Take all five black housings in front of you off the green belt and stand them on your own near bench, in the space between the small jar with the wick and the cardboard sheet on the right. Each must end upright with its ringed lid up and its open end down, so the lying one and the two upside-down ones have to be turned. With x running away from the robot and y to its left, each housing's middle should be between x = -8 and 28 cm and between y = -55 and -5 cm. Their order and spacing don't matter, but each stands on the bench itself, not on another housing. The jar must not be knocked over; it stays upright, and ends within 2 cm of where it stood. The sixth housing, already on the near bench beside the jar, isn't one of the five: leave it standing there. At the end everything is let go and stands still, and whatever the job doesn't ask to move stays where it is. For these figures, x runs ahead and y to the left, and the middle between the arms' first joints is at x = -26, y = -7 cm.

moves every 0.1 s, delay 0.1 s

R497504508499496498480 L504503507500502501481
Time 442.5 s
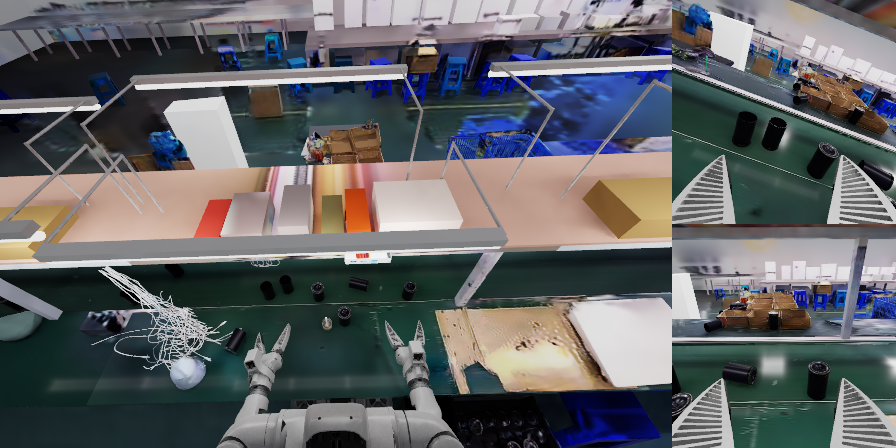C549 R560771354499533594600500501119e543735191 L431776348498537593594468515119e451733186

R494508517497491496480 L509507513500504502480
R490511526496487494492 L513511519500505504492e465526513
R487511531497485493500 L515512523500506505500e458529517
R487511533497485493500 L520511525500508505500
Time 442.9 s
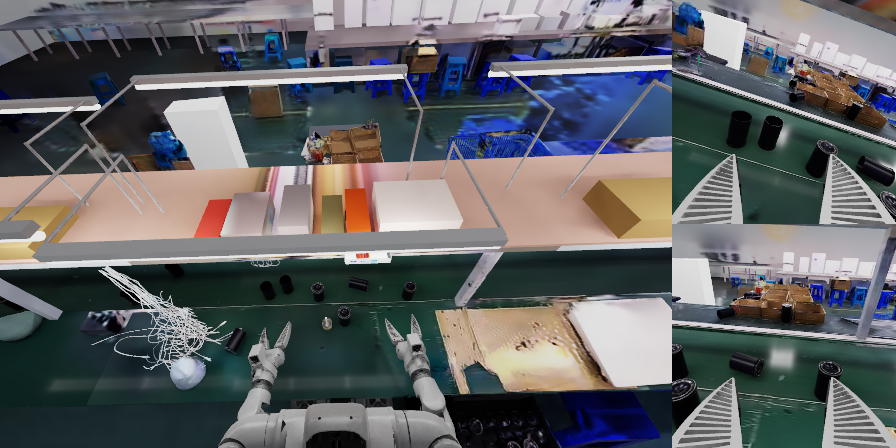C549 R557776361489538592599494515098e552748200 L434780354501537593595471511098e444740190

R488511534496485493500 L519511525500508504500
R488511534496484493500 L516511525500507505500
R489510534497484493500 L516512525501507505500e477525528
R490510533497485492500 L516512525501507505500e477523529
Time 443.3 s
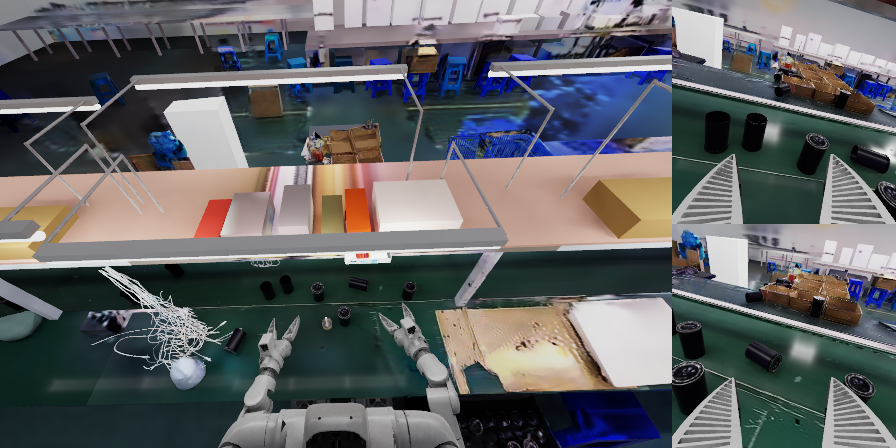C549 R550783374471546584591485540098e573764224 L442785365509537592598478499098e433753201

R491511533496485492500 L516511525500507505500
R489511533496484492500 L516511525500507505500
R491511533497485492500 L515511525500507505500
R492510533497485492500 L516512524500507505500
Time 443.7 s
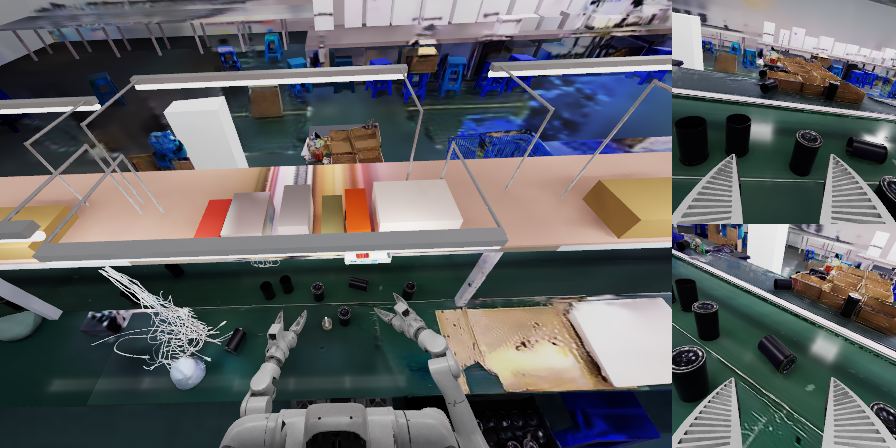C549 R546789386459555573578479559098e589766247 L448790375515538591598485490098e425761213

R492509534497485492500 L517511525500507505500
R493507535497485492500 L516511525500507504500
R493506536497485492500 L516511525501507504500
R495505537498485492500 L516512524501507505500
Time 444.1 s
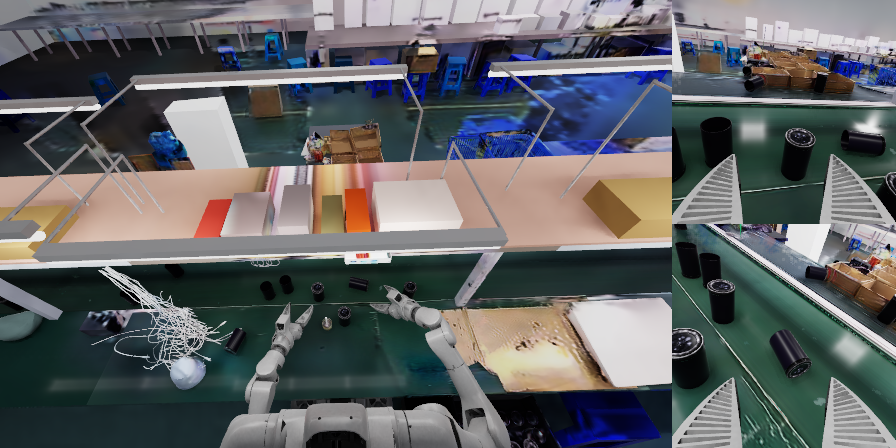C549 R540797396450565557560478577098e598760269 L455796384522540589598490481098e420766226

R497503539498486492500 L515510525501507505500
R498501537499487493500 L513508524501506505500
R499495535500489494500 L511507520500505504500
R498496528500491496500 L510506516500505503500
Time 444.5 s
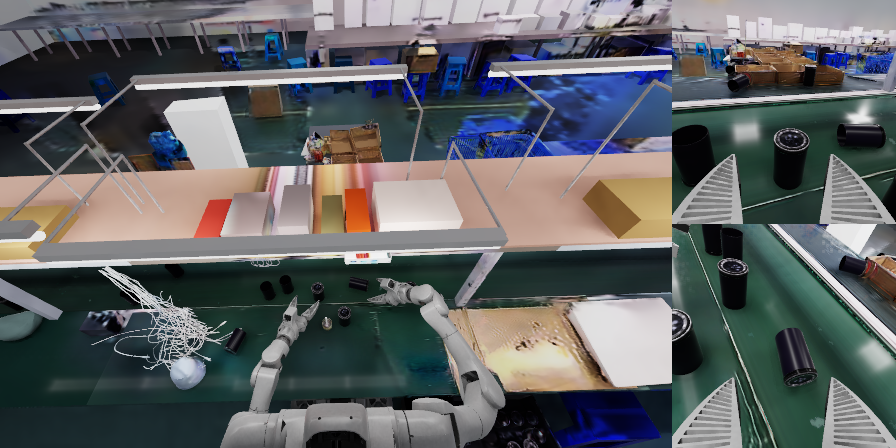C549 R537803407447573543541477588098e600754289 L460800393527541587596496472098e416769236

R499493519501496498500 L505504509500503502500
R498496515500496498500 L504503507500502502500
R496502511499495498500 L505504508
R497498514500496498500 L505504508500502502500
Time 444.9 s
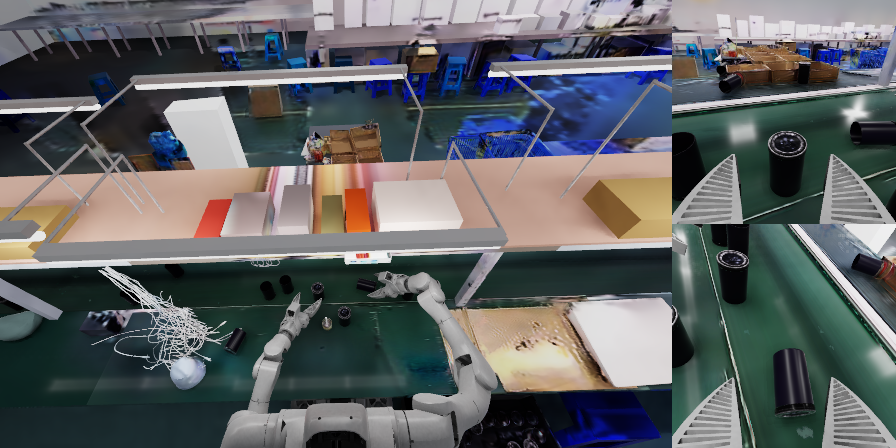C549 R536803413447575539534477591098e598751298 L463801397529541586595498469098e414770242

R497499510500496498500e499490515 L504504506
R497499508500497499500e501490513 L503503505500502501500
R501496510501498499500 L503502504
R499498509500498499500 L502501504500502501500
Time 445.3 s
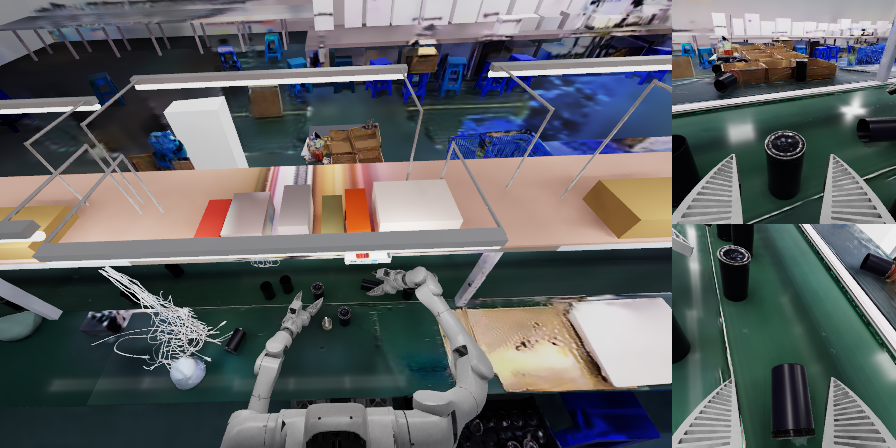C549 R535804415447577536529477593098e596748303 L464803399530542586595499467098e413770245

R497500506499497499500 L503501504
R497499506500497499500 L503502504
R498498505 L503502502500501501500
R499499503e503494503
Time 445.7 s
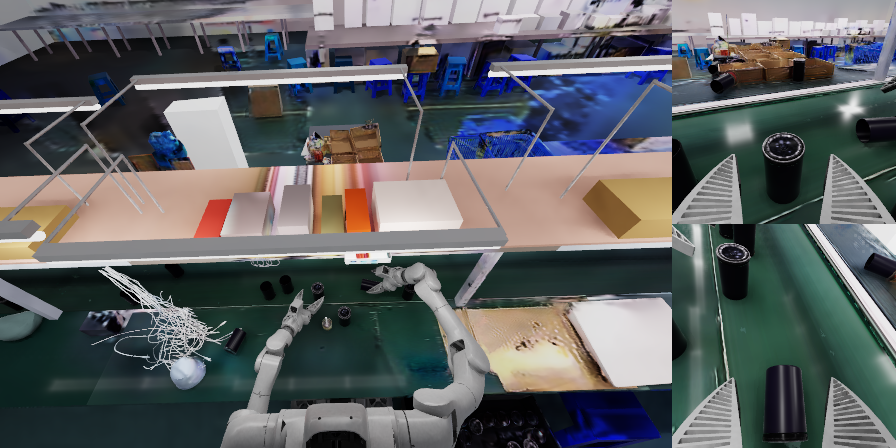C549 R534804418447578534526477594098e595747306 L465803400531542585594500466098e413770247

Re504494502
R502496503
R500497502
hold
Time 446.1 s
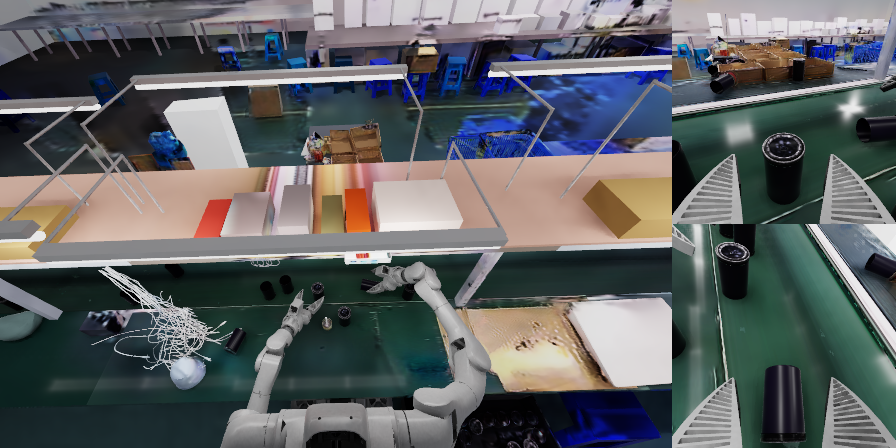C549 R535804418447578533526477594098e596746307 L465803400531542585594500466098e413770247

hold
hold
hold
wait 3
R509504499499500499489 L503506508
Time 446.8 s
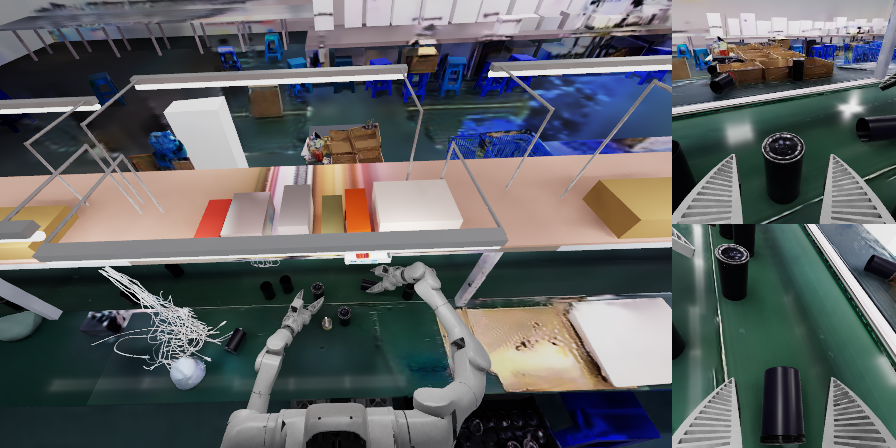C549 R534804418447578534526477594098e596746307 L465803400531543585594501465098e413770248

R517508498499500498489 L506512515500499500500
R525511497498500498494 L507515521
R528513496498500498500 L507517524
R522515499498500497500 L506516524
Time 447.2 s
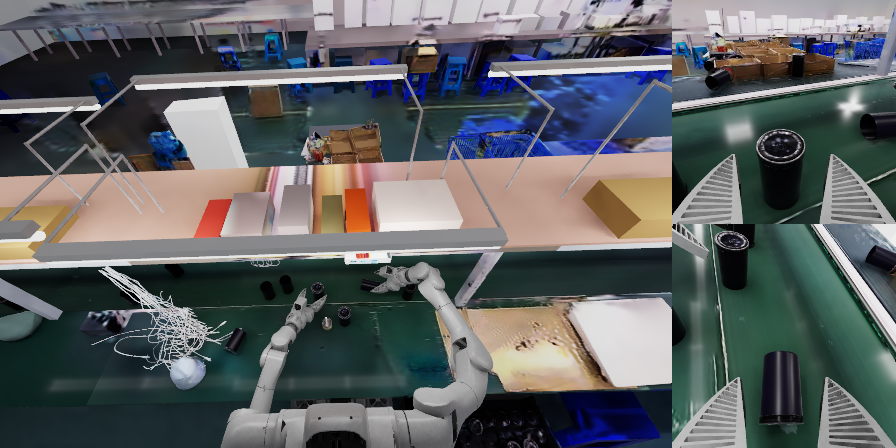C549 R541807418448579533525478594086e597745307 L468810406531543585594501465098e414771253

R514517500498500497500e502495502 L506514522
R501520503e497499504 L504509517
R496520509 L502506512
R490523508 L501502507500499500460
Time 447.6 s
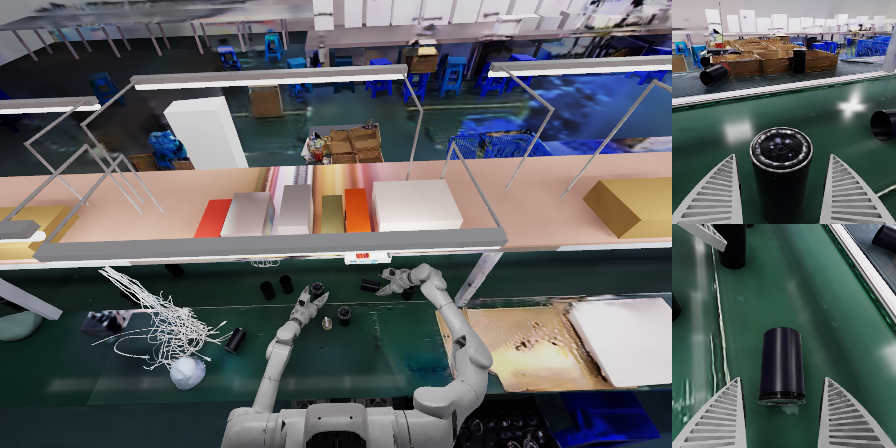C549 R544816418450581531525479595086e596745308 L470816413531543585594501466098e417772260

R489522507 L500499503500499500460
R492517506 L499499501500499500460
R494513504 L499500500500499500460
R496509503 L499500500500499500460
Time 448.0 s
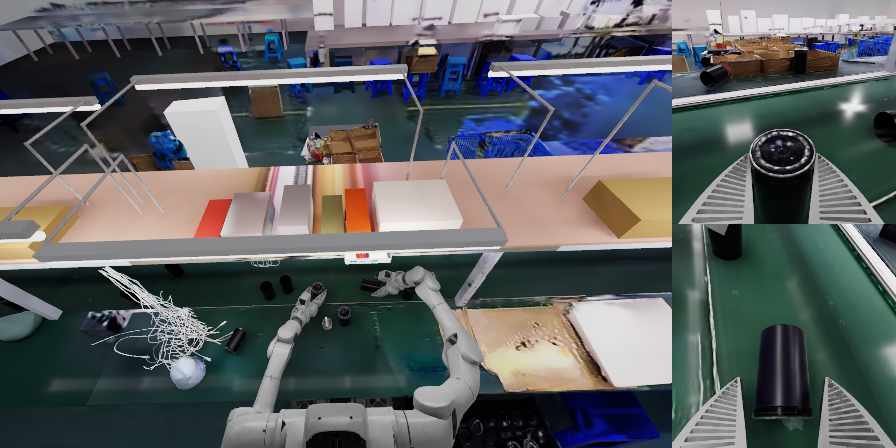C549 R541823420450581531525479595086e591747310 L470816414530543585594501466067e417772261

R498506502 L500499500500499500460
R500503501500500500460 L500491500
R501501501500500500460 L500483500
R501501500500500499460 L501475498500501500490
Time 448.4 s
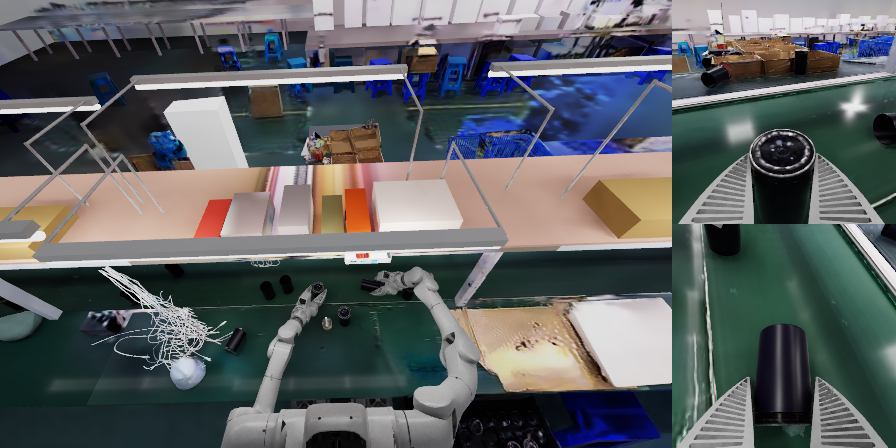C549 R540824421450581531525479595065e590747311 L470814414530543585594501466067e417772261

R500501500500500499460 L502470497
R501501500500500500460 L508471490500502500490
R501501500500500500460 L513473485500503499490
L509485489
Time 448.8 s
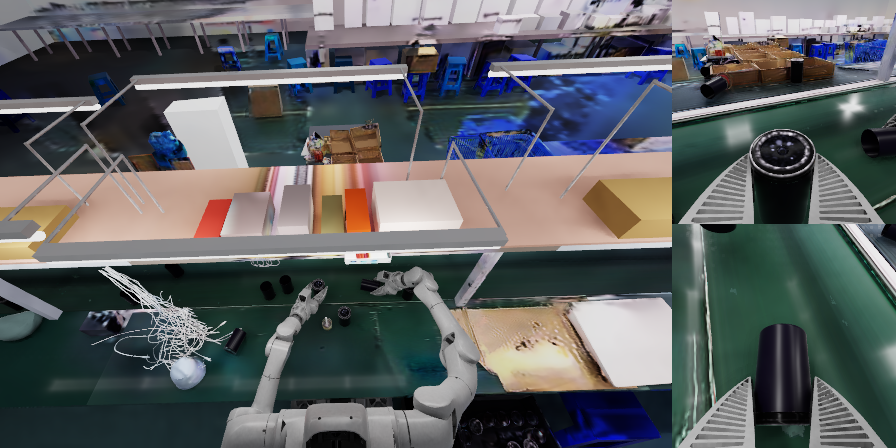C549 R540824421450581531524479595064e590747311 L473801411532543584593501464067e417772261

R501492500e507494500 L507489491
R501484500e510492500 L509487489500502500490
R503479501502499498490 L507491492
R502482498502497496490 L502498497
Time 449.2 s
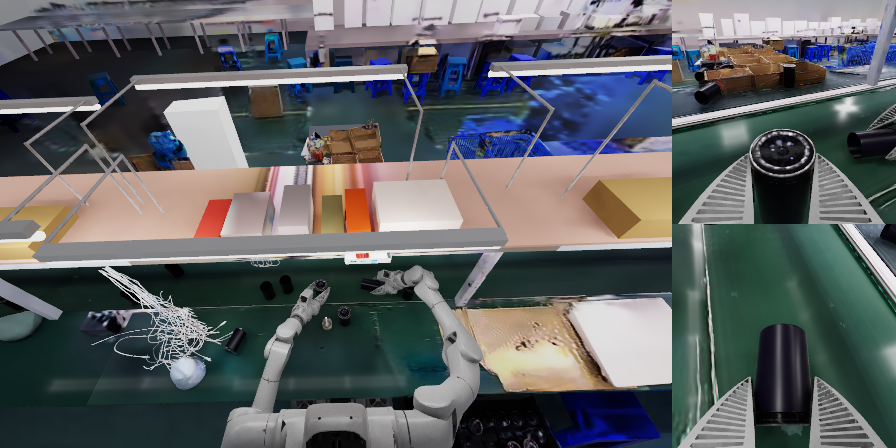C549 R540820421451581531524478595064e592745311 L476796407534543584593501463067e417772259

R503485496502497496490 L501501498
R503490498501498497490
R503494496501498497490
R502495496501498497490
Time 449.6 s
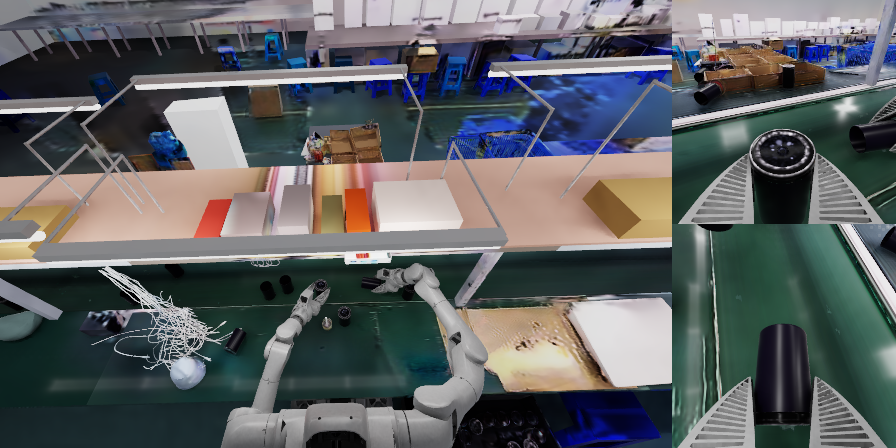C549 R541816420453582532520475595064e595744310 L476797407534543584593501462067e417772259

R503497495501498497490
R503498494501498497490
R503498494501498498490
R503498494501498498490
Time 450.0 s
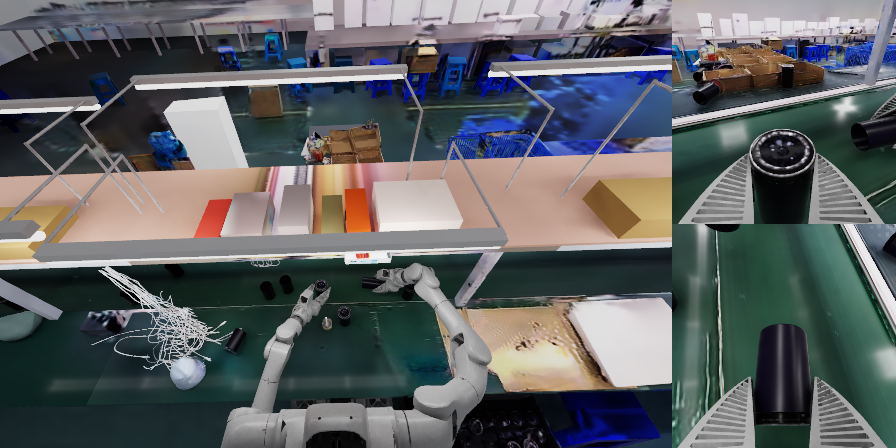C549 R541814419455583532516472595064e597743309 L476797407534543584593501462067e417772259

R502498495501499497490
R501499497e505495499
R501501498e504495501
R502498501
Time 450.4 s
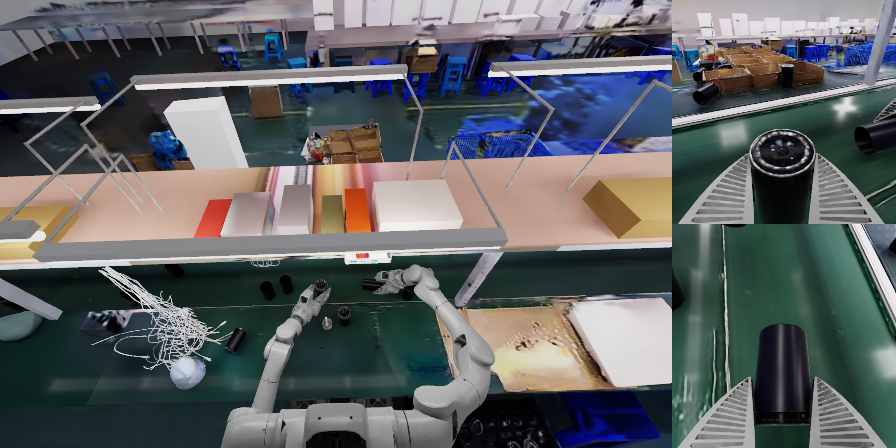C549 R542814417457584532514471595064e599742308 L476797407534543584593501462067e416772259

R501498501
hold
hold
R501499496501497497490 L504493496
R503498493504494493490 L508486491500501500490
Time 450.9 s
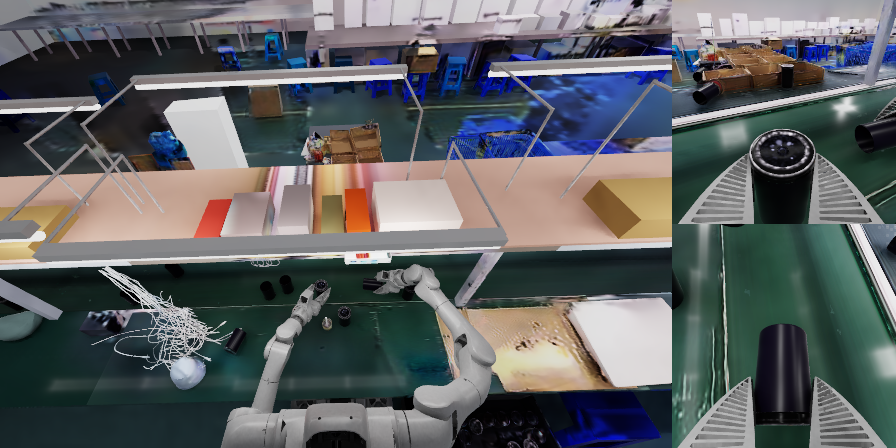C549 R542813417457584533513470595064e600741307 L477796407534543584592501462067e417772259

R506497489506491488490 L513480486500502500490
R507498486507489486490 L515477483500503500490
R508497485507489486490 L517477481500503500490
R508496485507490486490 L517479480500503500490
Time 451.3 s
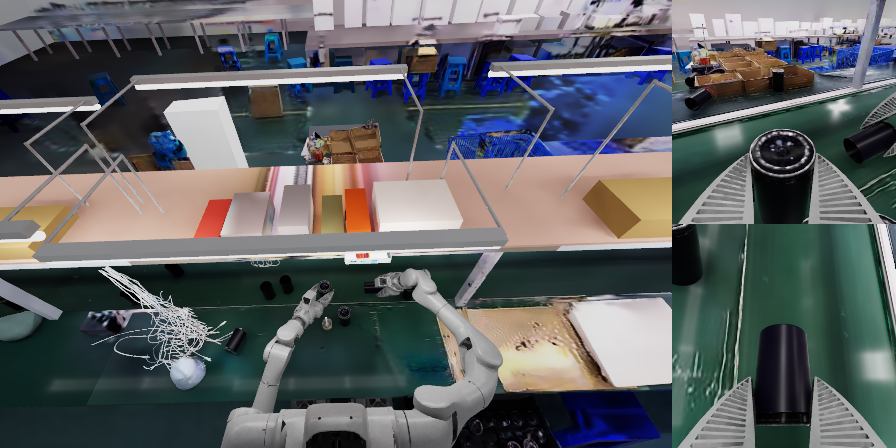C549 R544812413467587536495461592064e604739304 L482788401537543582591501459067e417772259

R508497485506490486490 L517482479500503500490
R508497484506489486490 L518483478501503500490
R508495485507489486490 L519485477501503500490
R508494485507489486490 L519487477500503500490
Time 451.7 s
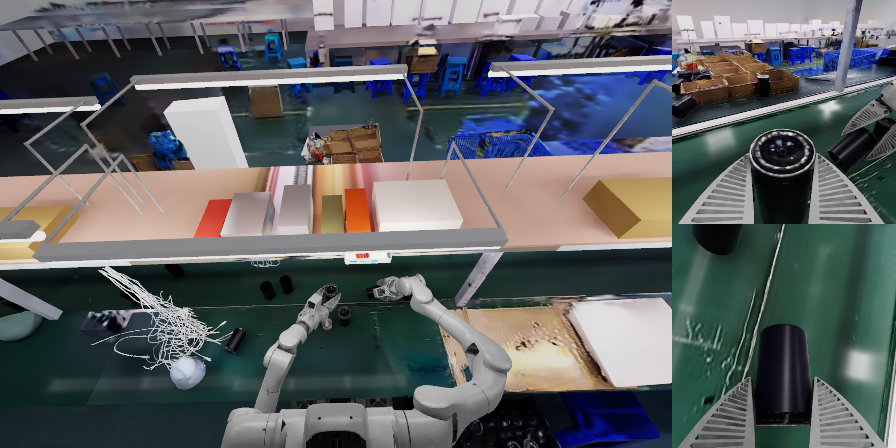C549 R548810407480589542470454583064e609735299 L492780390542542580588500453067e418773257

R508495485507490486490 L518491477500503501490
R507495485507490485490 L518492477500503501490
R507497484506490485490 L518496476500503501490
R507496484506490486490 L518499476500503500490
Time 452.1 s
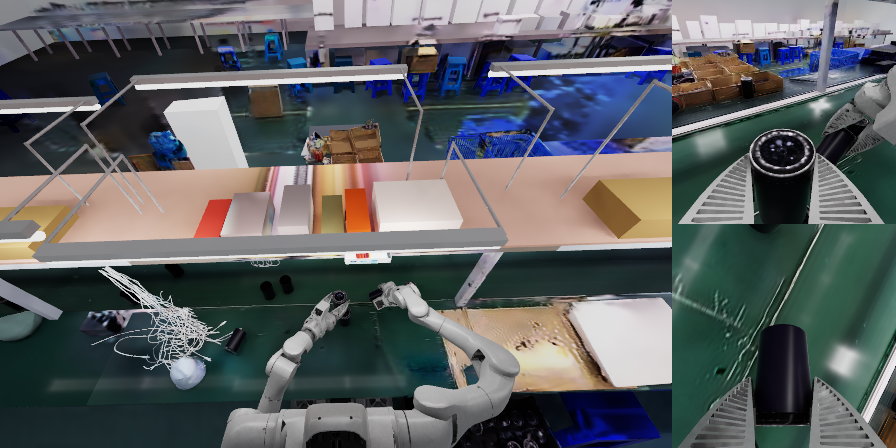C549 R550808402490587549451453573064e613733295 L500777381546543578586500449067e419773256

R507496484507489487490 L518505476500503500490
R507497483506489486490 L518507477501503500490
R507498483506489486490 L517511478501503500490
R506498484506489486490 L516516479500502501490
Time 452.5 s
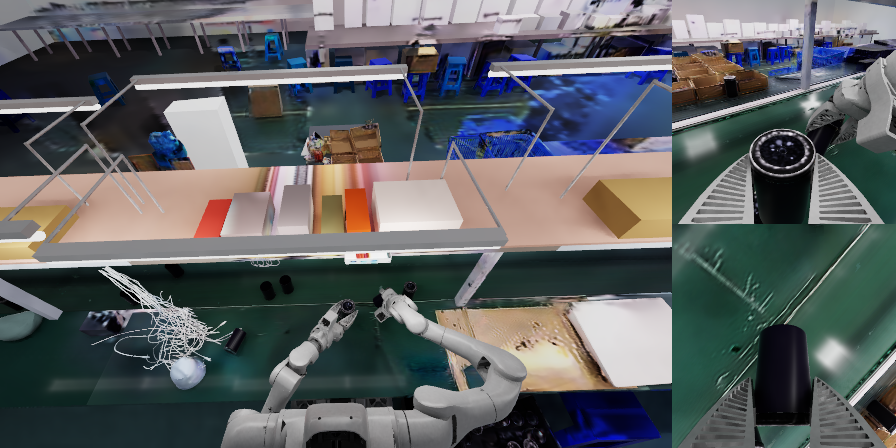C549 R553805397499582557431458559064e616731290 L509779371551543575583500444067e418772250

R507500482506490485490 L514523482500502501490
R506500482506490486490 L512526485501502500490
R506501482506489486490 L509530487500502500490
R508502483506489486490 L508532488
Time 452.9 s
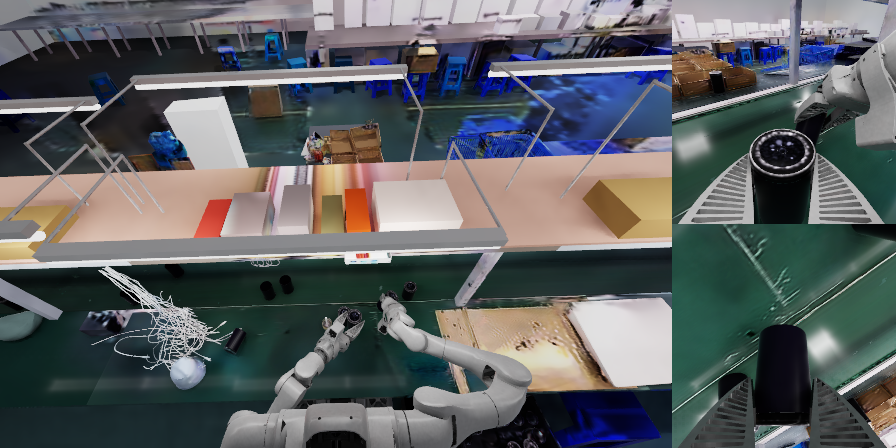C549 R556804392505574567416467543063e619730284 L515788364553543573581500441067e415770243

R507504482505490486490 L506533492500501501490
R507505483505490485490 L504534495501502501490e490494495
R506509484506489485490 L502534497
R505513486506489486490 L501534498
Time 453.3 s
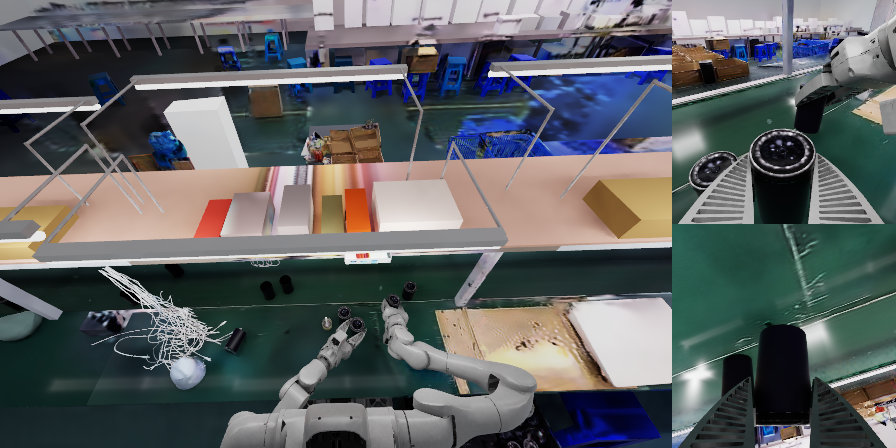C549 R559803387509565576405482526063e620729278 L518801361555543572579501439067e412768240

R503517489505490486490 L500529499
R503518492505490486490 L499524501
R502520494502494492490 L499517501
R501522496 L499512502
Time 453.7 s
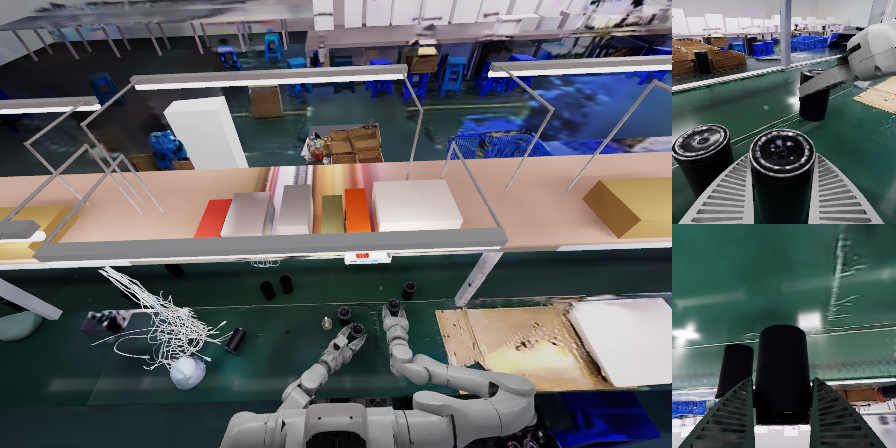C549 R560808384509556582401498512063e620731273 L519813360555543571579500438067e411767239

R500516499 L499507502
R500513499e496512495 L499504502
R500509499e496510494 L499501502501500500533
R499513492 L499499502501500500533
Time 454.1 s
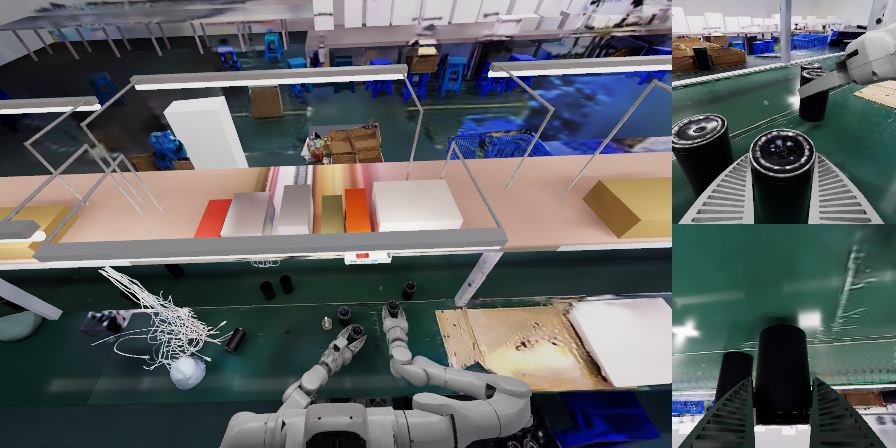C549 R560813385509555583401499511063e619734272 L518816360555543571579500438068e411767239

R499506496500500500536 L499499501500500500529
R500501500501500500536 L499499501500500500506
R500500499500500500532 L496492497
R500500499500500499508 L493486493
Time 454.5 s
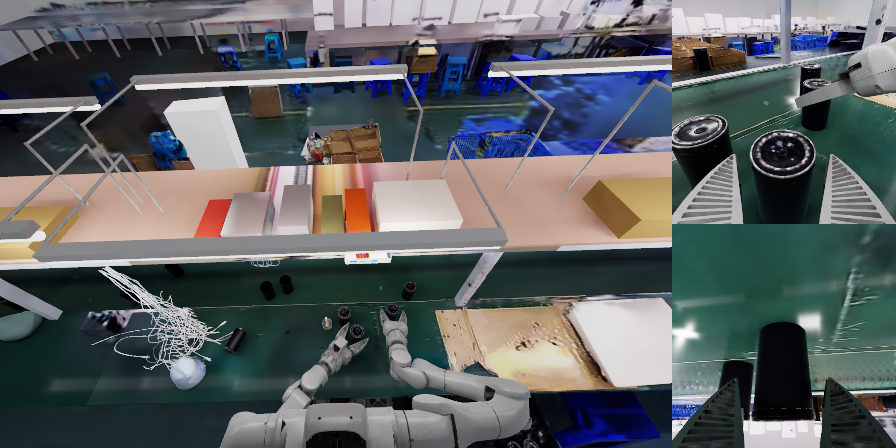C549 R560815383509556582401499511094e619735271 L518815360556543571579501438097e410767238

R500492495 L491481487
R500485492 L489477484
R500478488 L490477485
R500475484 L491480486
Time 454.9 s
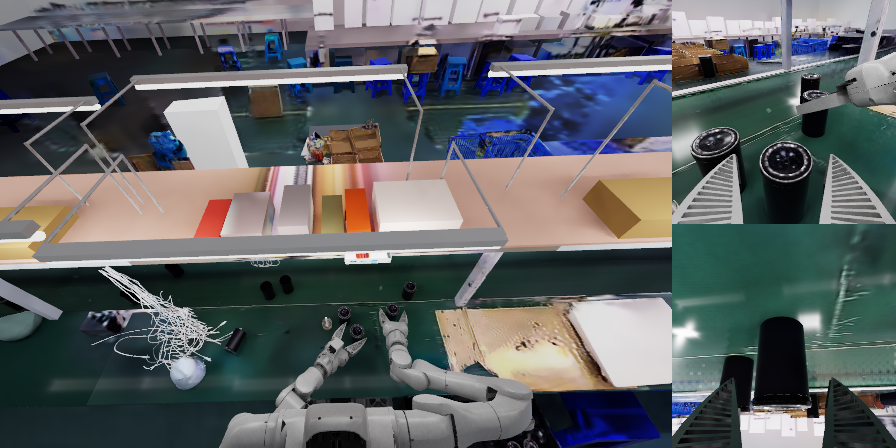C549 R560811381509556583401499511098e620733270 L514806356555543572579501438097e407764234

R500475485 L494483490
R500477486 L497486493
R501484492 L499493497
R501491497 L500499498
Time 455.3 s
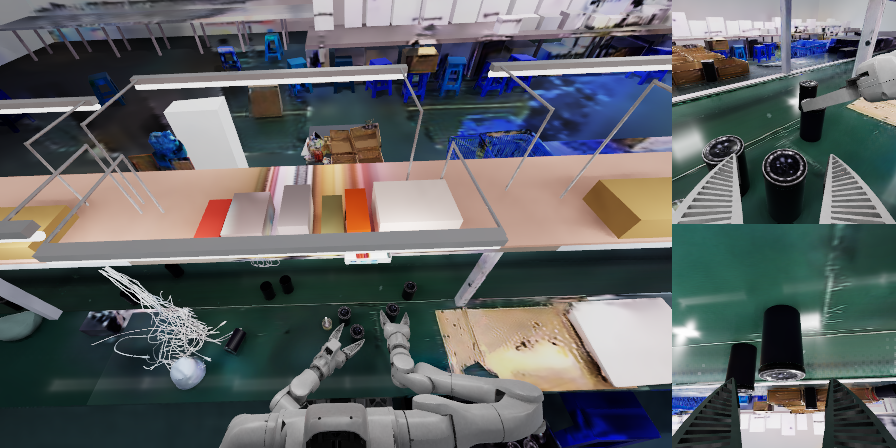C549 R559802375509556582401499511098e623727268 L512799353555543571579501438097e405762231

R501493499
R501494499
R502494500
R502495500
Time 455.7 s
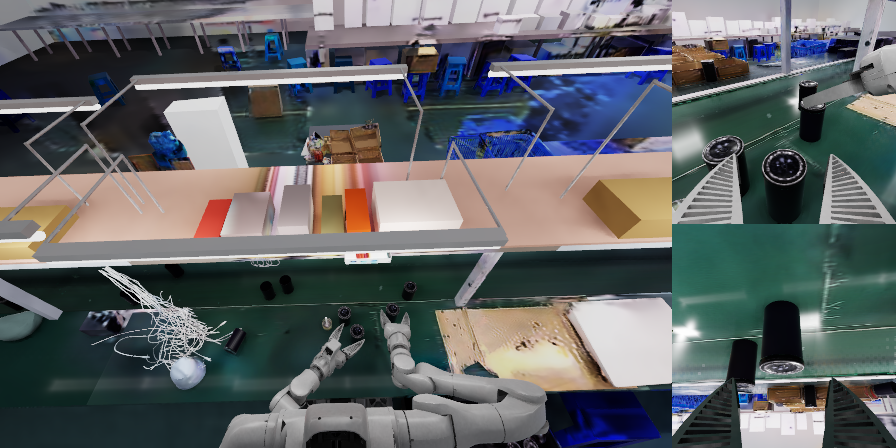C549 R559799375509556582401499511098e623726268 L512799352555543571579501438097e405762231

R502497500e500501496
Re500502496
R500511490
R500505496
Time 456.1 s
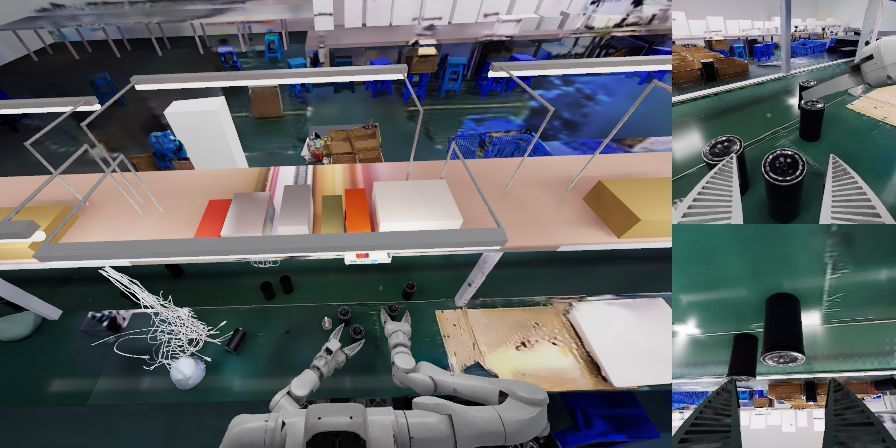C549 R559798375509556583401500511098e623725267 L512799352555543571579501438097e405762231

R500502499
hold
hold
hold
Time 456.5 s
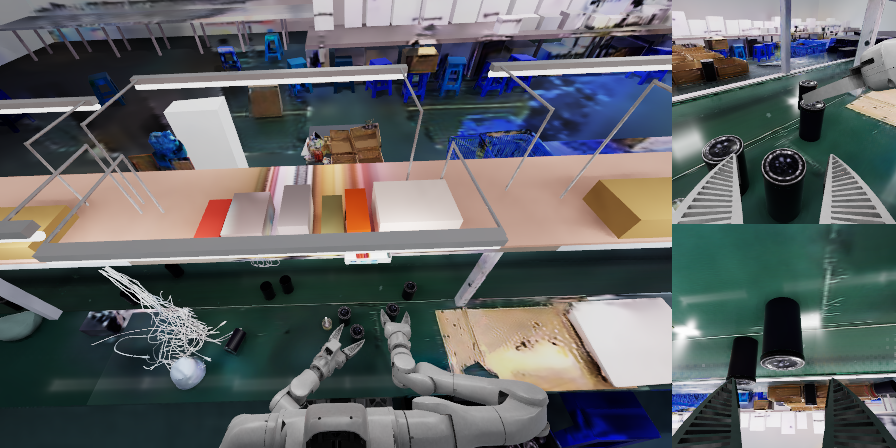C549 R559798375509556583401500511098e623726267 L512799352556543571579501438097e405762231

hold
R503501501499504505500 L494498505
R505501503499507509500 L488496510499501501500
R506498508499510512500 L482495514
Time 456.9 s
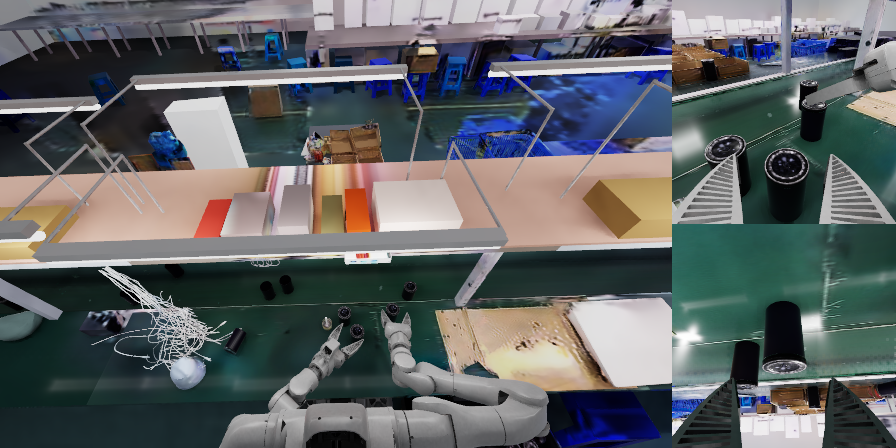C549 R560799374509558581401496514098e623725267 L510799353556544571578500438097e404761231

R508497510499511514500 L479494517499501502500
R507495511499512515500 L479494517
R509496510499512515500 L479493518499501502500
R507495512500512515500 L479495517498501502500
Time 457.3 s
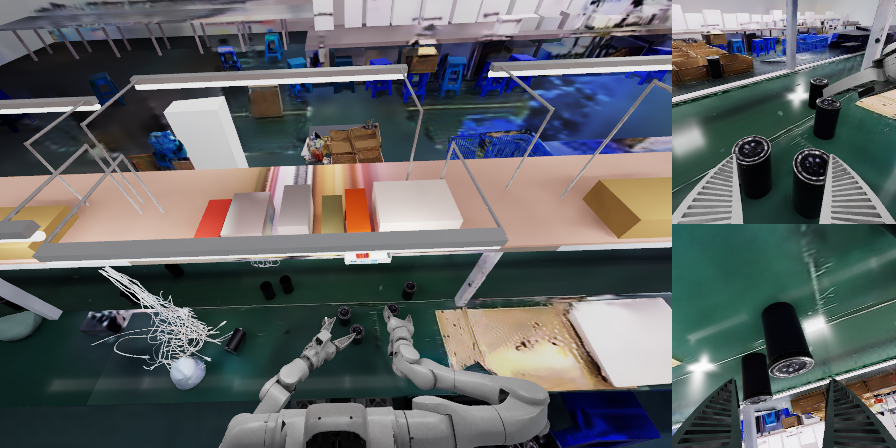C549 R563800377510563577407478531098e623725269 L502797359556546569578501437097e402761235

R509497510499512514500 L478494518499500502500
R508496511499512515500 L478494518499500502500
R508497511499512515500 L479496518499501502500
R509502507498512515500 L478497519499501502500
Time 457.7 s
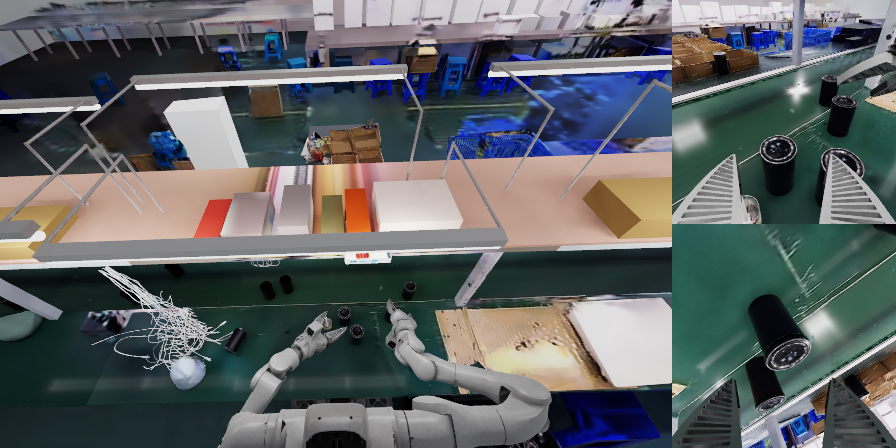C549 R565799381510568573421460547098e623724270 L493795365555550567577501436097e399761240

R510502506498512514500 L477497519498501502500
R510504503497511514500 L477497518498501502500
R509505504497511515500 L477497519499500502500
R510514497495512515500 L477498519499500502500
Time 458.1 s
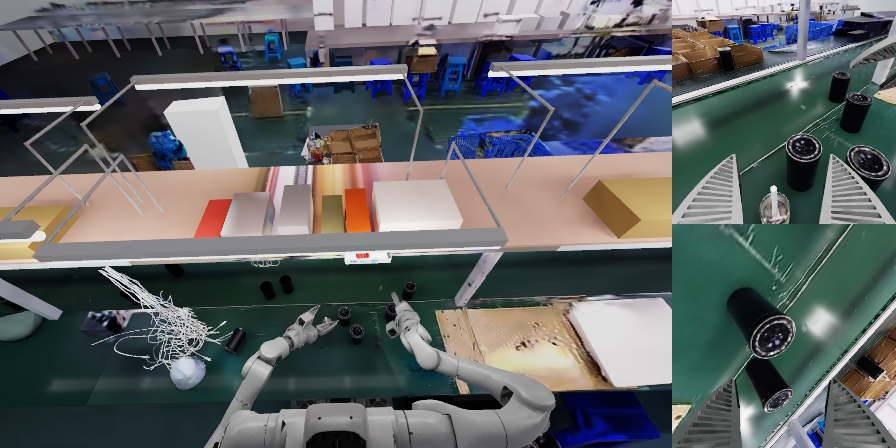C549 R568797386506571570440446560098e623724270 L483794372555553565576501435097e395759246

R511511499496512514500 L477499519498501502500
R510504504497512514500 L476499519498501503500
R510507502497512514500 L475498520
R510505505497512513500e495516492 L476499520499500502500
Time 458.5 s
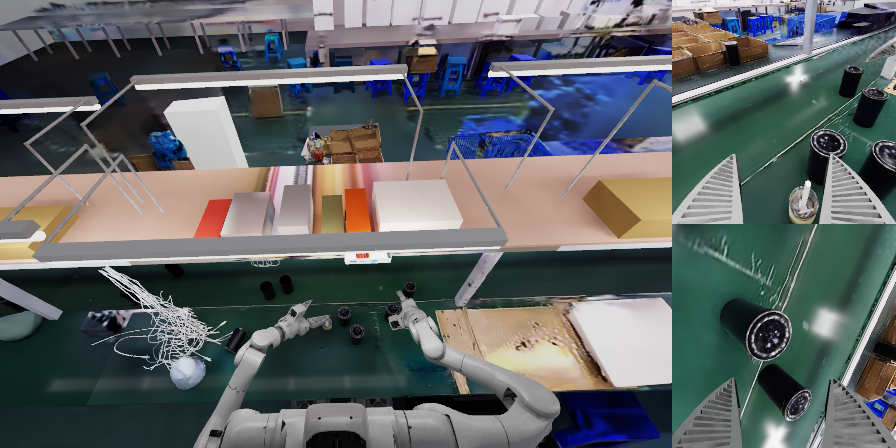C549 R571799387501576565464440571098e623724269 L474794378554556562575501434097e391757253

R511506504497512513500e491530489 L477499519499500502500
R507507503497512516500 L476498520499501502500
R507509501496512516500 L476499520498501502500
R507506504496512515500e485533494 L476498521
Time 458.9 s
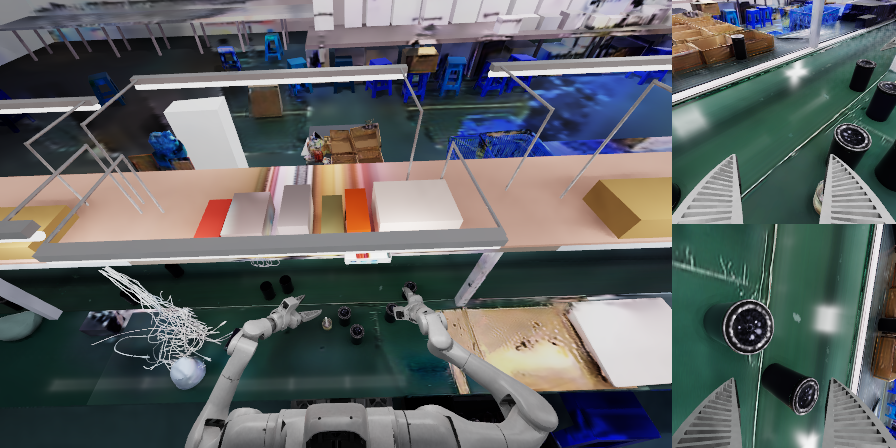C549 R574800390497578562490438578098e620732266 L465795385554560560574500433097e387753259

R507502507497512515500e483534497 L476498521500500502500
R507498511499513515500 L476500520499501502500
R507499509498513515500 L476499520499501502500
R509499509498513515500 L477500520499501502500
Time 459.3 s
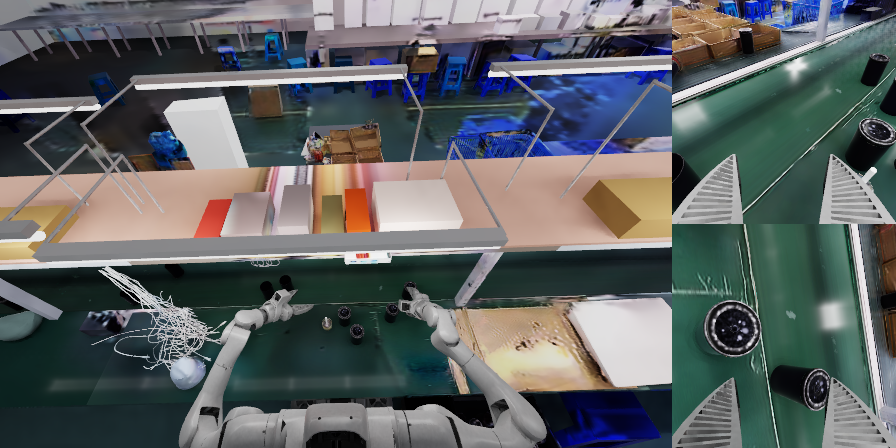C549 R577801392490580559516443581098e615743265 L455795391553562558574500432097e384748265

R509498510499512515500 L478500520499501502500
R508500509498512515500 L476500520499500503500
R509500508497513515500 L475500521
R509498509498513515500 L475501521500501502500
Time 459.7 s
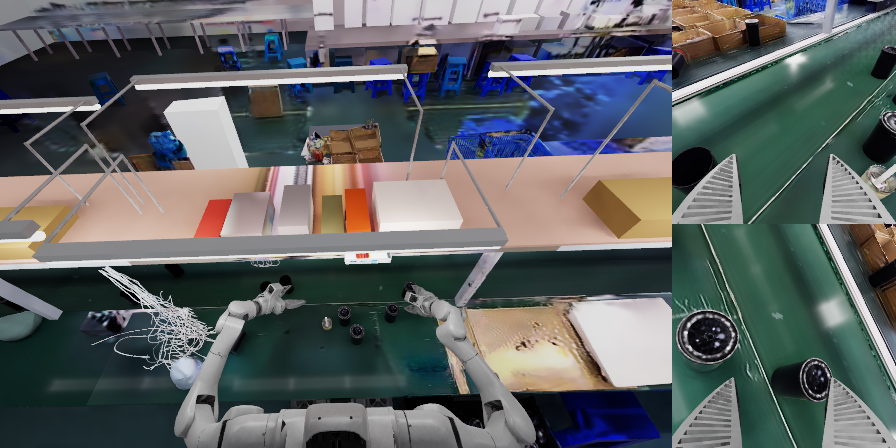C549 R580802395483580558541453578098e610750266 L446797398552565555573500432097e381743271

R509498510498513515500 L476502520499501502500
R508500509498513515500 L475501521499500503500
R509499510498513514500 L475500522
R508500509498512515500 L475500522500501502500
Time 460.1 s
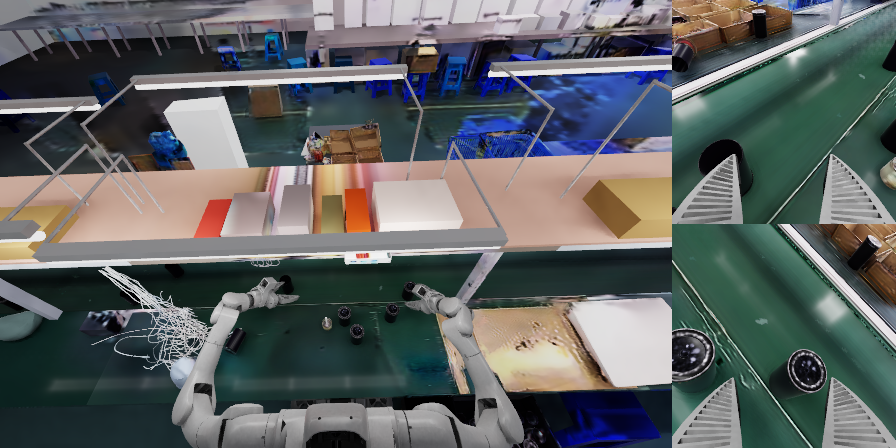C549 R583802398477578558563467570098e605755269 L437799404551568553572500431097e379738278

R508498509498512515500 L475502521499501502500
R505499505498507509500 L483498515
R504499505499507508500 L486497514501500502500
R505499506499508509500 L486502512
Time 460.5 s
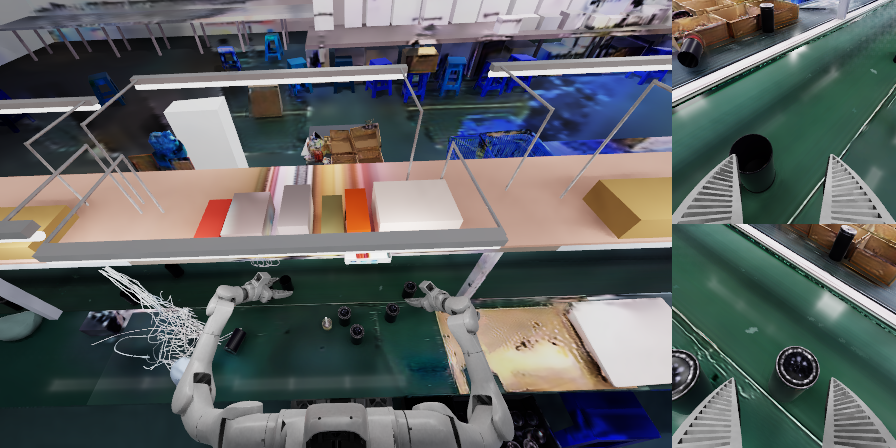C549 R585801401471576559576481562098e601758273 L429800410550570551572500430097e379734283

R505500506498508509500 L485501514500500502500
R504499504499505505500 L491500509
R504498504500504504500 L492497509
R503499503500504505500 L492500507
